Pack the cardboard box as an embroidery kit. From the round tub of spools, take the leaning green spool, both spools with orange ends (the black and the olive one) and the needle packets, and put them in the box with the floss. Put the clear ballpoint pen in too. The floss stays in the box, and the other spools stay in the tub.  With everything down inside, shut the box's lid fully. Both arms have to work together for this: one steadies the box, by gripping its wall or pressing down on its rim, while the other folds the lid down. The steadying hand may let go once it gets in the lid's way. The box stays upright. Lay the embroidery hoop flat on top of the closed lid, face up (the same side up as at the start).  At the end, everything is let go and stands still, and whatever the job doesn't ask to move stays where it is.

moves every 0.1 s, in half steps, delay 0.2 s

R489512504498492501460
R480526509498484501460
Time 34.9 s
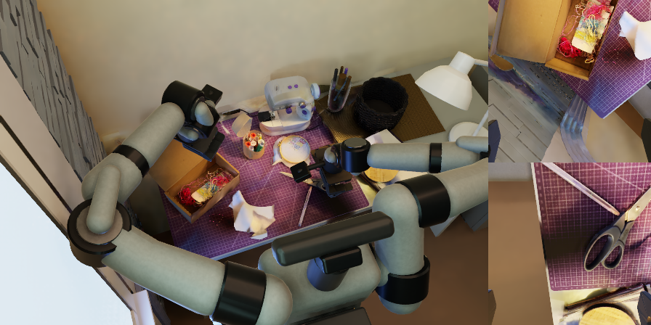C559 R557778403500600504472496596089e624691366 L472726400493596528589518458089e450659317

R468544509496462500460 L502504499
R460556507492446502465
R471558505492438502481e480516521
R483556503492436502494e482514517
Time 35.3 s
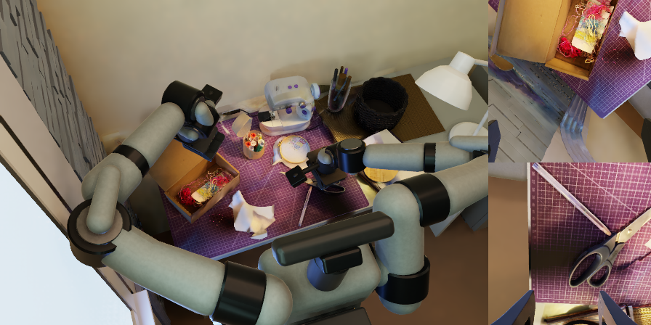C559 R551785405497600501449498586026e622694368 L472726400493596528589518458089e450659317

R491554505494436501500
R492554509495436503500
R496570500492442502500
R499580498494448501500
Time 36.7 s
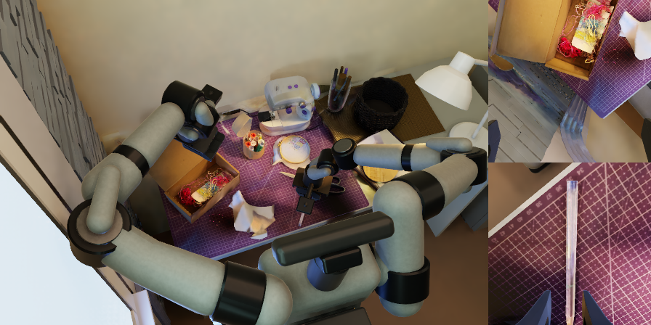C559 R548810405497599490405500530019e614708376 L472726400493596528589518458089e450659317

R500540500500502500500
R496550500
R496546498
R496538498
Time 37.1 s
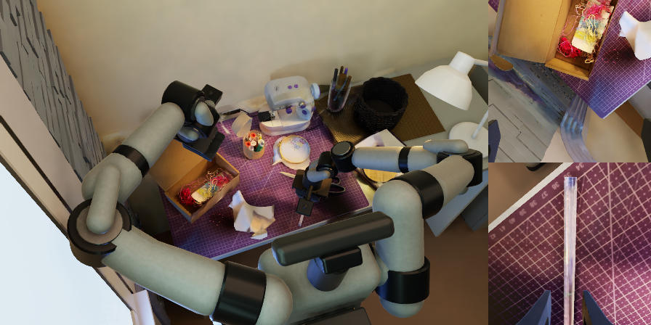C559 R548817406497599490405500531019e613711377 L472726400493596528589518458089e450659317

R497524502
R499516503
R498506501
hold
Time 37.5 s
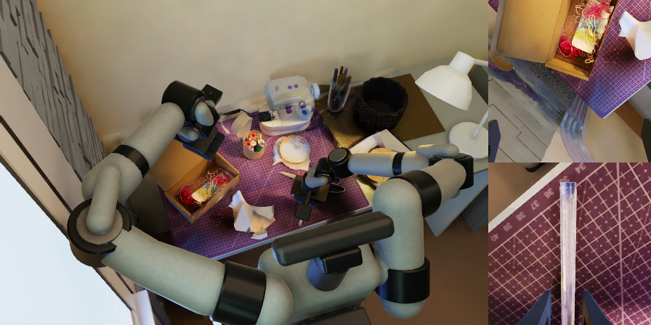C559 R548822406497599490405500531019e611715377 L472726400493596528589518458089e450659317

R499500503502500499487
R499500503502500499487
R500500500500500500494
hold
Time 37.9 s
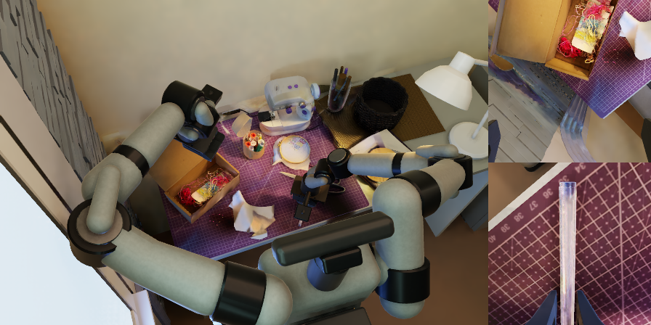C559 R548822406497599490405500531008e611716377 L472726400493596528589518458089e450659317

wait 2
R500490500
R500480500
R500458500
R505444501
R511454503
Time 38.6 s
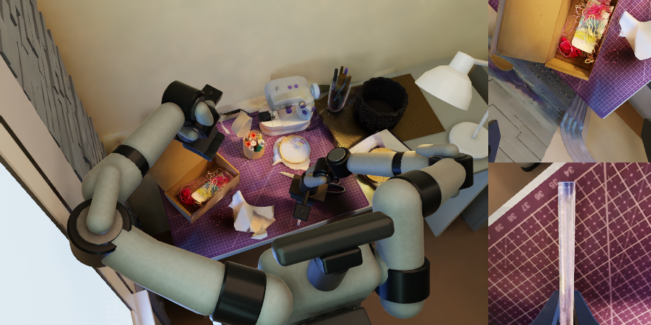C559 R546820406495599491405498530008e612715377 L472726400493596528589518458089e450659317

R511468503
R511486498
R509496495
R507500496
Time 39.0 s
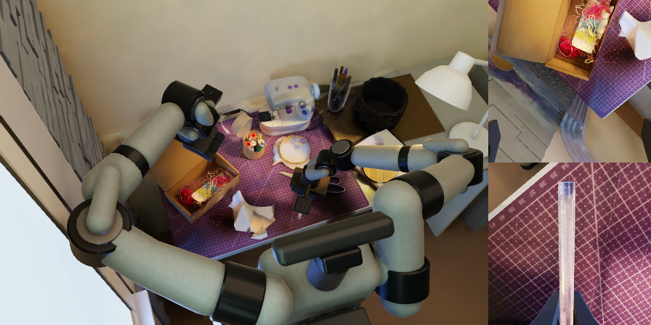C559 R546811406495600491405498530008e614709376 L472726400493596528589518458089e450659317

R507500496
R508500498
R508500498
R505500497
hold
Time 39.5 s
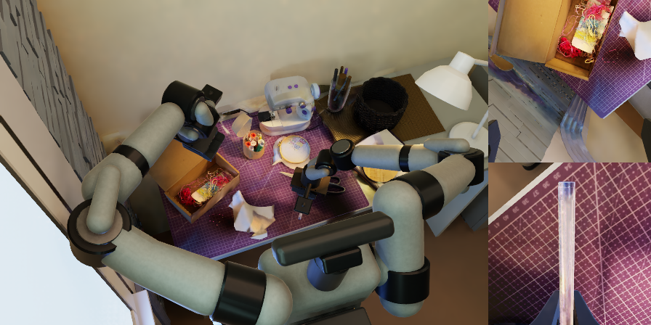C559 R547811406496599491405499530008e614709376 L472726400493596528589518458089e450659317

hold
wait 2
R481496504500502500500
R461492509500504500500
R416478514501506502500
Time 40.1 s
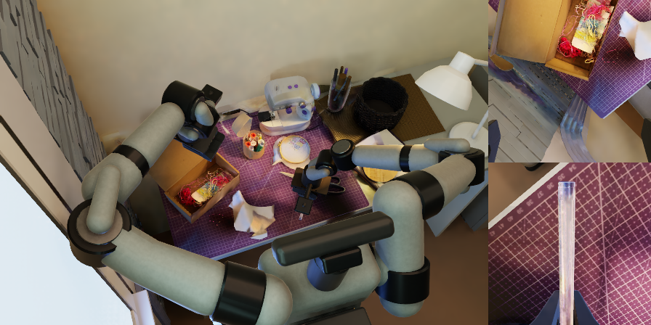C559 R547811406497599490405500531008e613709377 L472726400493596528589518458089e450659317

R380464521501510502500
R363456524502516503500
R360458521502518503500
R361462520499522503500
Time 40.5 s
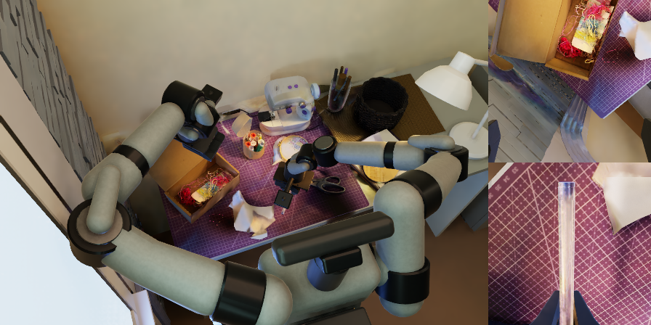C559 R532807409497600491408501538008e606713381 L472726400493596528589518458089e450659317

R359460520499526503500
R356464519499528503500
R354468515499526503500
R354480515499520503500
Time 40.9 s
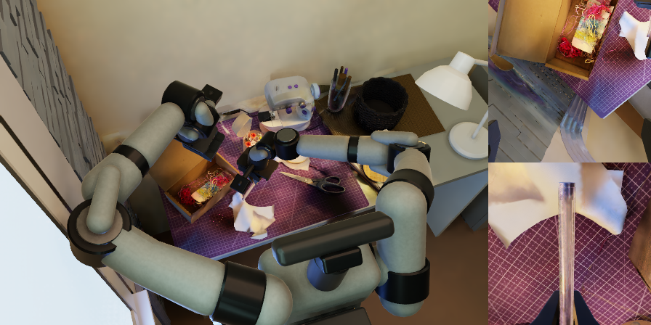C559 R506799415496600492417501555008e588719387 L472726400493596528589518458089e450659317

R352490516502516503500
R379520510501512502500
R403542501499506503500
R444572495
